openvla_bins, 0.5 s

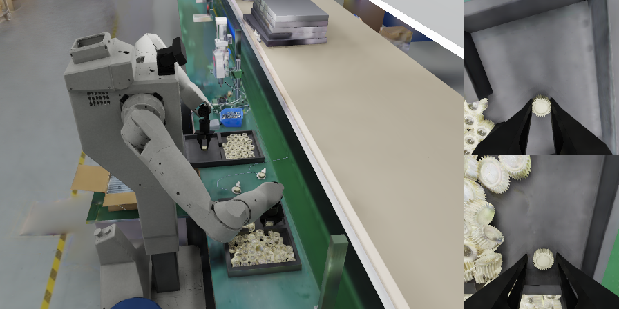R 161 302 1817, -4 72 70, 99 -7 12, 47. L -153 -39 2301, -3 94 34, -99 -7 11, 29. Camera 1299, 0 -83 -56

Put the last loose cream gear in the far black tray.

128 130 130 128 127 129 79 128 130 129 127 127 126 132
